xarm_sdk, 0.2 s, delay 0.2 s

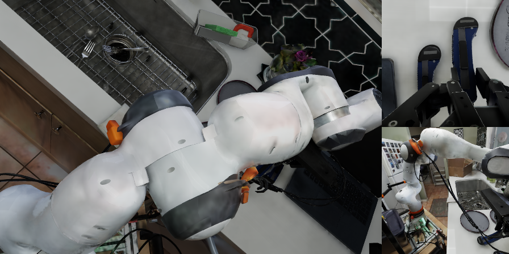R 606 158 98, -11 -12 -99, -72 69 0, 29. Camera 1 0 856, 40 29 -87, 92 -12 38
arm.set_servo_cartesian([606.1, 158.3, 97.6, -179.8, -9.6, -134.0])
arm.set_gripper_position(275)

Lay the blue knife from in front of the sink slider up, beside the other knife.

arm.set_servo_cartesian([649.6, 194.0, 57.1, -180.0, -8.0, -134.6])
arm.set_gripper_position(0)
